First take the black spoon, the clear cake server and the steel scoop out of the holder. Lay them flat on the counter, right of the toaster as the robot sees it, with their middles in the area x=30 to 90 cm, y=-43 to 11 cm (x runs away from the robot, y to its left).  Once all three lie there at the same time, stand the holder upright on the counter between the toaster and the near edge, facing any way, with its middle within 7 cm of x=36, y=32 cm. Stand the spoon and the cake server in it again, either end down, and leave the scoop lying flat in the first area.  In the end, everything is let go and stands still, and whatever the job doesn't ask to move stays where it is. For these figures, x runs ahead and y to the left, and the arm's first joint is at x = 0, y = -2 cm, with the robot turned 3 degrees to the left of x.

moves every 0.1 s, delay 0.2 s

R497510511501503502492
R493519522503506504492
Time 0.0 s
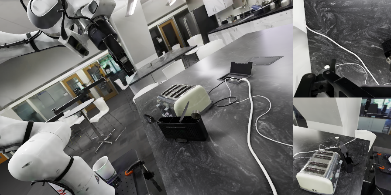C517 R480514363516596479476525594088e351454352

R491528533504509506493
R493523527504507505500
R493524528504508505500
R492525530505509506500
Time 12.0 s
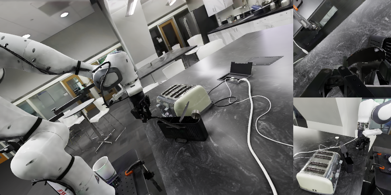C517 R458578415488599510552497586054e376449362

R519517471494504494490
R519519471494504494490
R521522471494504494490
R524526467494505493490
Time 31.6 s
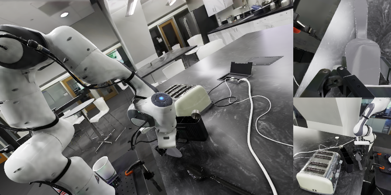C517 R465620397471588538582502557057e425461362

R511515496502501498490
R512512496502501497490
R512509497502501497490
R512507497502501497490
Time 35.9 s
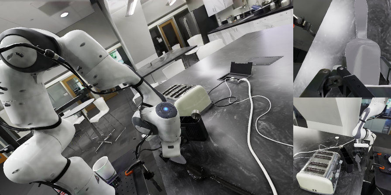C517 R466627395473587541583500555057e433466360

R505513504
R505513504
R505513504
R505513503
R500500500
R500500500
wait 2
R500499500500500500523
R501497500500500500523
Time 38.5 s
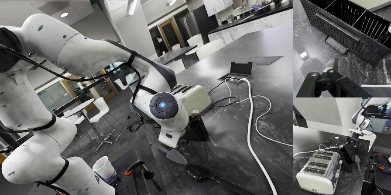C517 R496598393505572569600501491080e420458355

R528465501512525507500
R528465501512525507500
R517473500509517506500
R508480500506510504500
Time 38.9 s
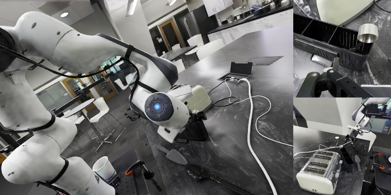C517 R506591394519566572594507468080e418457354

R501486500504505503500
R498489500503503503500
R497491500503502503500
R497491500503502502500
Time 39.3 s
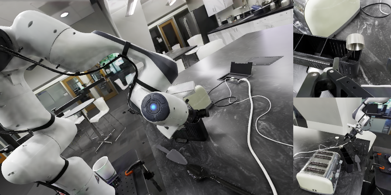C517 R510587394526564573591511459080e417456354

R497491500502501502500
R496493500
R495496500
R495499500
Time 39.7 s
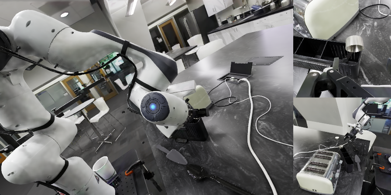C517 R510586394526562574589513457080e416456354

R495501500
R497502500
R499502500
hold
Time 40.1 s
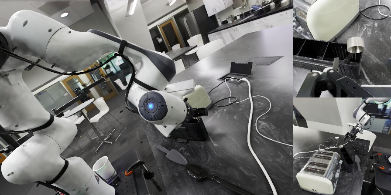C517 R509585394526562574589514457080e415455355

hold
hold
hold
R505510511501500499500
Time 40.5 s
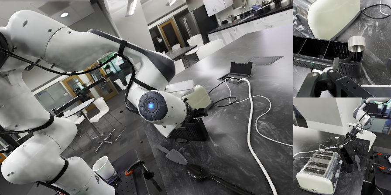C517 R509585394525563574589514458080e415455355

R508517520
R511522526502500499500
R512522520
R515523517
R515523515499501497500
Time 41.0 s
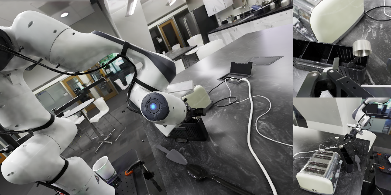C517 R508586399524561576590516459080e417456355

R516521514499501497500
R514520514498501497500
R513519511498501497500
R513518510498501497500
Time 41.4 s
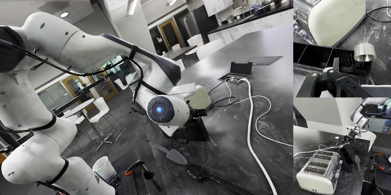C517 R510590403524560577590517459080e421458355

R512517509498501497500
R512516509498501497500
R511516509498501498500
R510515507498501498500
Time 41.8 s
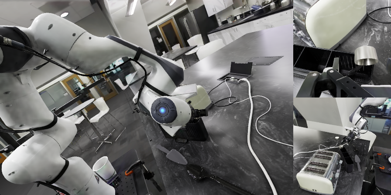C517 R511592406524559577590516459080e424460355

R510513504497501498500
R509512502497501497500
R508511502497501497500
R508510502498501497500
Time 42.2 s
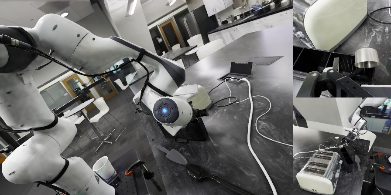C517 R512593407523559577590517460080e425461355

R507510502498501498500
R506510502
R504507501
R503504499
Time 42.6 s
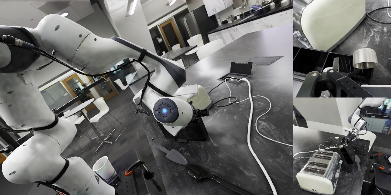C517 R513595407525560576590515459080e426461356

R502501498
R501499498
R500498499
R499498500
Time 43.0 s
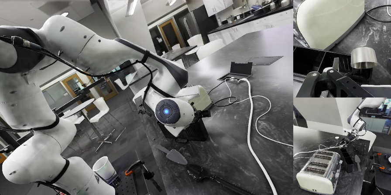C517 R514597408525561575590514459080e428463356

R499498500
R498498500
R499498500
R499498500
R499498500
R499498500
R499498500
R499498500
R498498500
R498498500
R498498500
R498498500
R498499500
R498499501
R498500501
R498500500
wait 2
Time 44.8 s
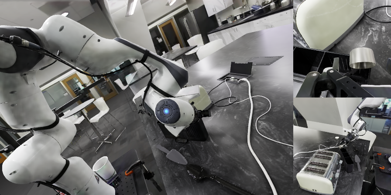C517 R514596407526560575590514459080e428462356

hold
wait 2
R500500500500500500460
R500500500500500500460
R500500500500500500460
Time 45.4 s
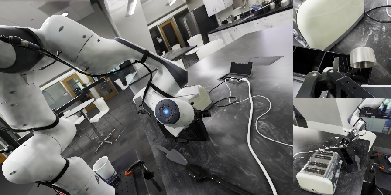C517 R514596407525560576590514459079e428462356

R500500500500500500460
R500500500500500500460
R500500500500500500460
R500500500500500500460
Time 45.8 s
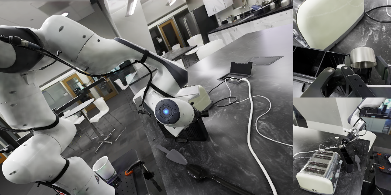C517 R514596407525560576590514459044e428462356

R500500500500500500460
R500500500500500500460
hold
hold
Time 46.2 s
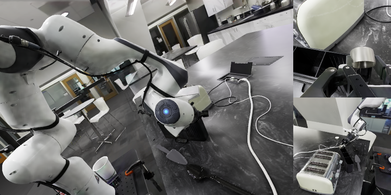C517 R514596407525560576590514459042e427462356

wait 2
R500477498
R499454496
R499433494
R497420492
R496423488495500501490
R497432484490499502490
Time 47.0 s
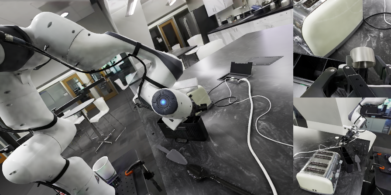C517 R515585407525560576590514459042e421458357

R501462482484498504490
R505488481479498505490
R511512480476498506490
R518524481475498506490
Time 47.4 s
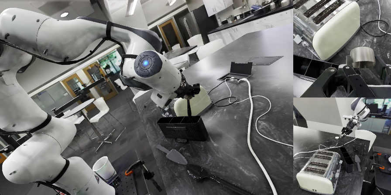C517 R515566403522568570591512459042e406452359

R524528483475497505490
R529529485475497505490
R532531487475497504490
R534532489475497504490
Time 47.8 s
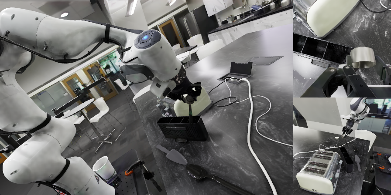C517 R514571396514585550591509460042e406452360

R535534492476497504490
R536535495476497504490
R537536499476497504490
R536538502476497505490
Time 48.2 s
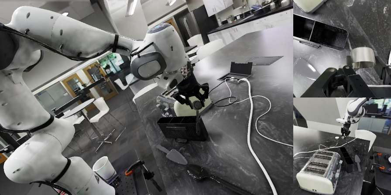C517 R519578391506596526592504462042e414455361

R535540505476496505490
R535541507476496506490
R536543509476496506490
R537545512476496506490
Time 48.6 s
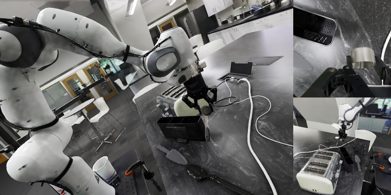C517 R524588389500600500593500464042e425461365

R538547514475495506490
R538549515475495506490
R538551516475495506490
R537551516477495505490
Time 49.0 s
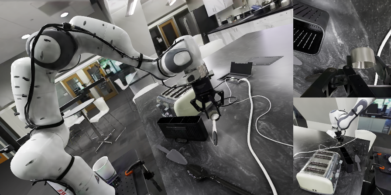C517 R529598390493597475595498468042e437472374

R533543514482496503490
R529540512487497502490
R524535510491497502490
R520530508493497501490
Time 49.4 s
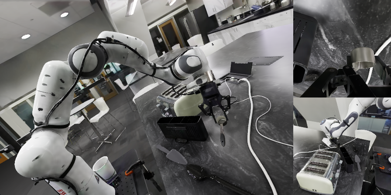C517 R535610393489588454596497471042e447488385

R517527507495498501490
R514524507496498501490
R512522508497498501490
R511520508497497501490
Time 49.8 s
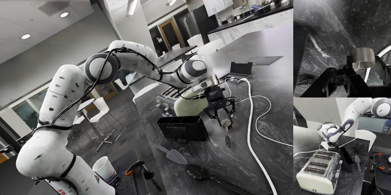C517 R538616393488584448596496472042e450499389

R510520508497497501490
R509520507497497501490
R509520507497497501490
R508517506498497501490
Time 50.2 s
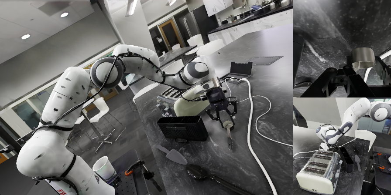C517 R540619394487583445596496472042e452504391

R507514506
R506512506
R505510506
R505510506
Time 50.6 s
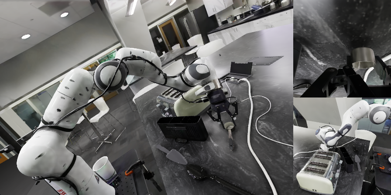C517 R540621394487582444596496472042e453507392

R504510505
R504509505
R503507503
R502504502
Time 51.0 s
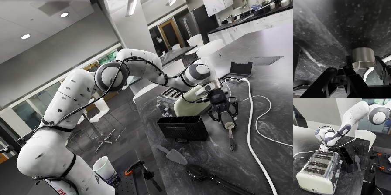C517 R541622395488582443596496473042e453509392

R501501501
hold
hold
hold
